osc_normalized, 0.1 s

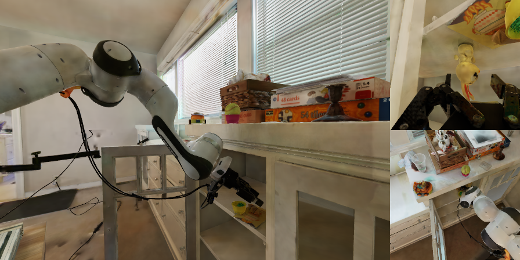R 749 -178 94, 52 -65 -56, 78 63 0, 69. Camera 176 -477 388, 65 76 -4, 76 -65 -2

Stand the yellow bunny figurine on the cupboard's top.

[0.024, -0.023, -0.010, -0.041, -0.031, -0.036, -0.58]
